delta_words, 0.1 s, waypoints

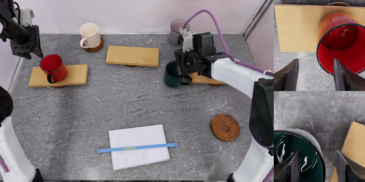R 191 650 482, -21 72 67, 95 0 30, 42. L -396 559 476, -3 92 39, 100 0 9, 40. Camera 718, 0 87 49, 100 1 0

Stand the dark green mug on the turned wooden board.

R right 0 tipaway 0 L right 0 tipaway 0 open 1
